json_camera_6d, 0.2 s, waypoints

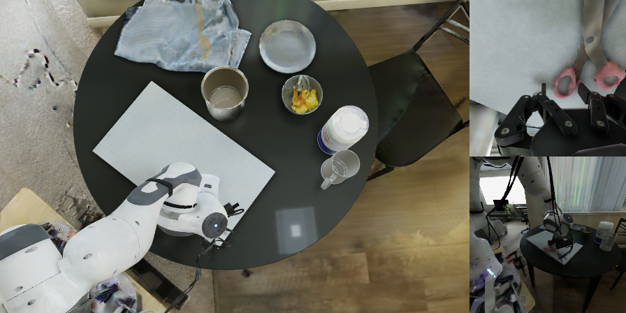R -148 92 1303, -29 -23 93, -83 54 -13, 62. Camera 1327, 0 -19 -98
{"arm": {"position": [-0.148, 0.092, 1.303], "rotation": [0.472, 0.811, 0.347, -0.833, 0.539, -0.125], "gripper": 0.062}}

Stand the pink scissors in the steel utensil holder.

{"arm": {"position": [-0.149, 0.089, 1.283], "rotation": [0.473, 0.809, 0.349, -0.833, 0.540, -0.121], "gripper": 0.062}}
